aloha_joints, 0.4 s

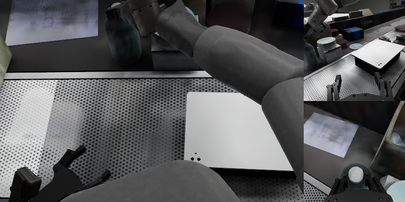R joints 82 4 -101 -28 106 25 -15, 774 -75 193, 77 15 -62, 19 -98 0, 30. L joints 16 51 13 -115 -40 -3 -35, 365 81 206, 46 -88 -9, -89 -46 -1, 71. Camera 4 -4 948, 52 -8 -85, -29 -95 -9
[0.272, 0.897, 0.224, -2.012, -0.702, -0.055, -0.604, 0.98, 1.425, 0.061, -1.767, -0.491, 1.857, 0.439, -0.259, 0.42]

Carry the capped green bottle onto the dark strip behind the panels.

[0.272, 0.897, 0.224, -2.012, -0.702, -0.055, -0.604, 1.00, 1.425, 0.066, -1.766, -0.498, 1.855, 0.438, -0.262, 0.78]
